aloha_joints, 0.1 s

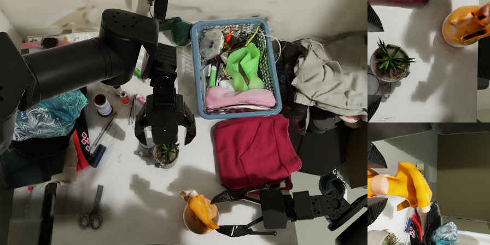R joints 31 -53 10 -125 -20 -9 57, 186 -76 131, -6 96 -26, 100 6 0, 44. L joints 90 165 62 -68 14 -43 -73, 357 32 83, -40 1 -92, 0 100 1, 88. Camera 151 15 855, 32 -3 -95, -2 -100 3
[1.562, 2.885, 1.084, -1.186, 0.242, -0.749, -1.269, 0.94, 0.541, -0.925, 0.179, -2.177, -0.354, -0.160, 0.997, 0.46]

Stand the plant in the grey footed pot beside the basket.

[1.602, 2.888, 1.070, -1.196, 0.190, -0.731, -1.220, 0.94, 0.606, -0.976, 0.087, -2.155, -0.414, -0.215, 1.025, 0.48]
